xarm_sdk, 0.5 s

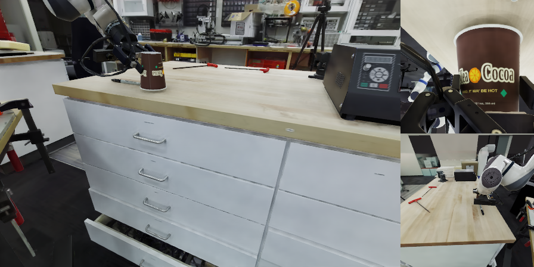R 513 70 65, 36 -71 -61, 89 45 1, 72. Camera 321 -570 164, 46 76 -45, 86 -51 2
arm.set_servo_cartesian([513.3, 70.0, 65.0, 179.4, 52.7, 116.3])
arm.set_gripper_position(701)

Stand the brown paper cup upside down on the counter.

arm.set_servo_cartesian([524.0, 72.3, 58.9, 178.3, 53.9, 116.3])
arm.set_gripper_position(696)
